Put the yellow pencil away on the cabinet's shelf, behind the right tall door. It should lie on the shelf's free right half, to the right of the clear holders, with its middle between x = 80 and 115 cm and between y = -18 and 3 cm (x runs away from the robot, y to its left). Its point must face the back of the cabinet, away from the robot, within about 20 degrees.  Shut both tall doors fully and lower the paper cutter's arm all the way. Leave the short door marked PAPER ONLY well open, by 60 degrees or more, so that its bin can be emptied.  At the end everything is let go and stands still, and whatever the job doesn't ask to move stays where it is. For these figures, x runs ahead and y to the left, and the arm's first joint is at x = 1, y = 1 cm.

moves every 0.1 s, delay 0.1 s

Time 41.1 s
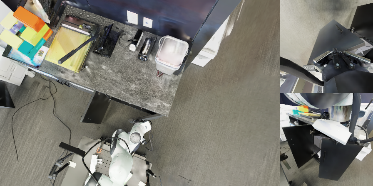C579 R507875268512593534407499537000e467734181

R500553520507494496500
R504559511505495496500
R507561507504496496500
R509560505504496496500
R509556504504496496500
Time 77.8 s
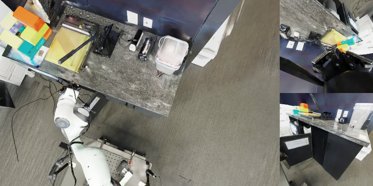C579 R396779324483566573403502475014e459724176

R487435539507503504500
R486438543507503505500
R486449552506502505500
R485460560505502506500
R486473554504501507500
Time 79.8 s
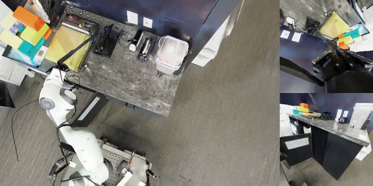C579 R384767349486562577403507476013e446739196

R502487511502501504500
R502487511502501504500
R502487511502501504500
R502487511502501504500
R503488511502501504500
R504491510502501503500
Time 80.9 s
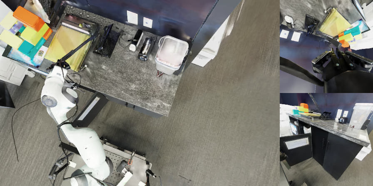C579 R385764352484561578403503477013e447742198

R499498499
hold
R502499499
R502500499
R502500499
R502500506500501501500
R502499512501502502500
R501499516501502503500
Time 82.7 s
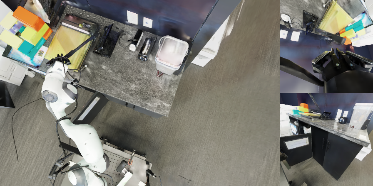C579 R385762360484558580402498481013e441748203

R498501504
R498500503
R498500502
hold
hold
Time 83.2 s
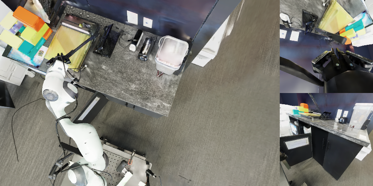C579 R385763361483558580402498480013e440750204

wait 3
R498506494
R495512488
R493519483
R494523479
R497526474
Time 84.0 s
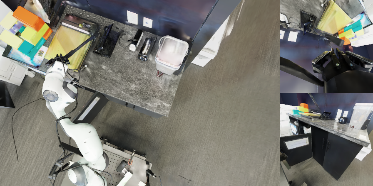C579 R381767360480557579402497478013e441749203

R500527471500502498500
R500532466499502497500
R499540463499502497500
R500538465498502497500
R500542465498502497500
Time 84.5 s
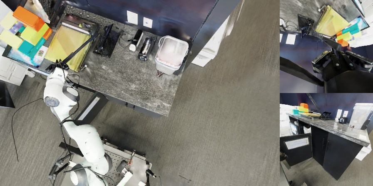C579 R378775355480556580403497478013e444747201

R501544465498502497500
R503540467499503498500
R504543467499503498500
R505545468499503498500
R506544469499502498500
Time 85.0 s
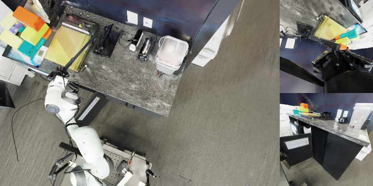C579 R374789347480557580403497478013e446744199

R506546470498502498500
R506547471498503499500
R507546473499503499500
R506547474499503499500
R506548475
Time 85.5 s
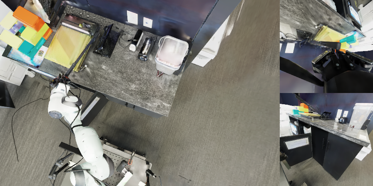C579 R372805341481557580402498478013e446744199

R506546476
R505548478
R504550480
R504551482
R503554484
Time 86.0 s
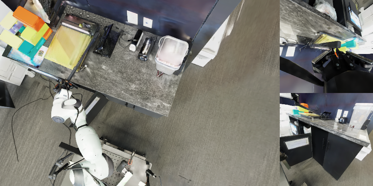C579 R371819335482557580402500479013e445746200

R503557486
R503552487
R504550489
R504544490
R504539492
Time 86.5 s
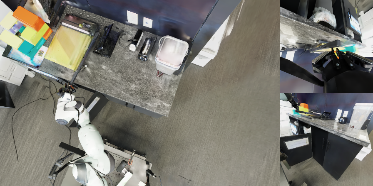C579 R370836332482558580402500479013e446752204

R504529494
R504525496
R504521497
R504520497
R504519497
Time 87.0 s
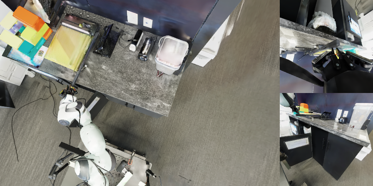C579 R370845331483558580402500479013e447757205

R504520497
R504523496
R504526495
R504529495
R504529494498502502500
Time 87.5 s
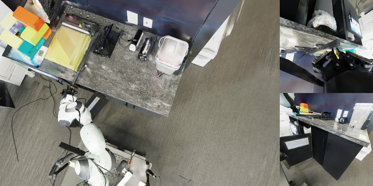C579 R370845332483556581402501478013e446758206

R504529493497502502500
R504529493497502502500
R504529492497502502500
R504529492497502502500
R505529492497502502500
R505529492497502502500
R505529492497502502500
R506510488496502502509
R507490485496502502509
R512473477494502502523
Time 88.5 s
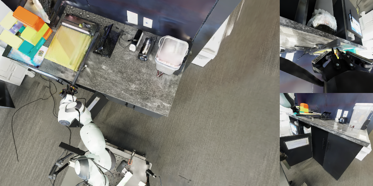C579 R369845332483556581402501479018e446757205

R516456470493502501515
R523445461491502499530
R530441454489502497519
R533443448488503496531
R535447445488503495520
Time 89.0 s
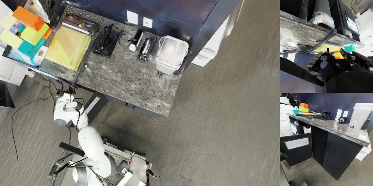C579 R371828328482562576402496480051e448746199

R536451443487504495532
R536455443487504495520
R531473454490504495516
R527491464494504495506
R522507474495504496500
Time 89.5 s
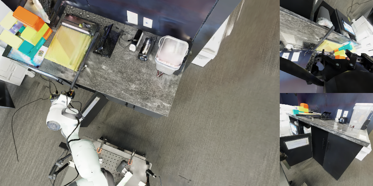C579 R377807316484571569402496481085e449727184

R517514480496503497500
R515512485496503498500
R515510487497503498500
R514506489498503499500
R510501492
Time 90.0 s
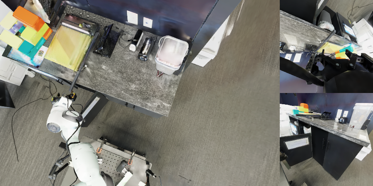C579 R380809312486573567402497483085e449724181

R505498494
R501496497
R498496499
R498498500
R498500501
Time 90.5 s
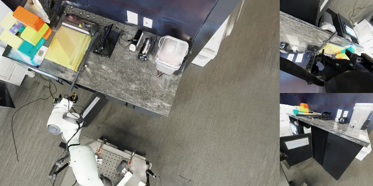C579 R382809310488574566401499484085e448722179

R499501502
R499501502
R499501502
R499501502
R499501502
R499501502
R499501502
R499501502
R499501502
R499501502
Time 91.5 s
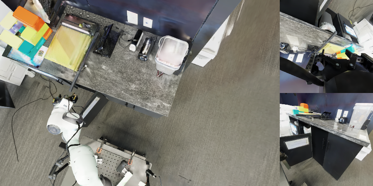C579 R382809310488574566401497485085e448722179

R499501502
R499501502
R498501502
R498501502
R498501502
R498501502
R498500502
R499499502
R499499502
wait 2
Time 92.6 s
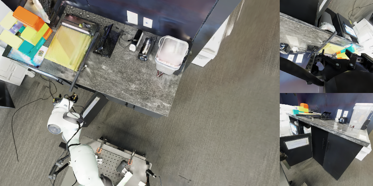C579 R382809310488574566401497485085e449723179

hold
hold
hold
hold
hold
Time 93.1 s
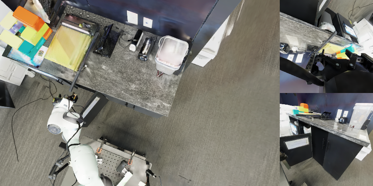C579 R381809310487574566401497485085e449723179

done
